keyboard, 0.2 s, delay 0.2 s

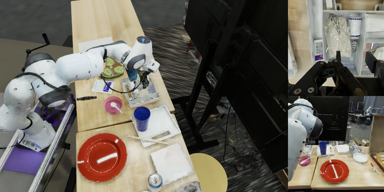R -5 938 796, -1 100 2, -31 -2 95, 50. Camera 1035, 0 80 60, 100 0 0

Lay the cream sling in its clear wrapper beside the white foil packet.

> d4 f4 s2 e1
